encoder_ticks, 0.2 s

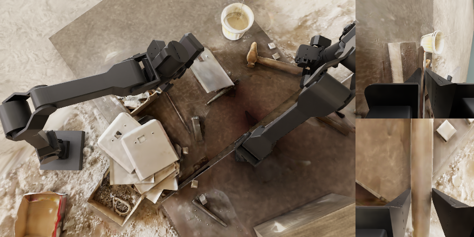R joints -41 118 81 -59 -11 -114, 282 -527 21, 4 21 -98, 95 -30 -3, 27. L joints -65 110 86 -21 -17 -96, 268 -135 165, 56 -50 -66, 38 -56 74, 3. Camera -37 -136 854, 18 5 -98, 1 -100 -5
1576,3395,2971,1372,1928,751,27,1310,3296,3030,1814,1849,952,3

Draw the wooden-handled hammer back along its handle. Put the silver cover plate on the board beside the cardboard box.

1575,3395,2974,1370,1928,749,0,1310,3291,3022,1824,1849,952,0
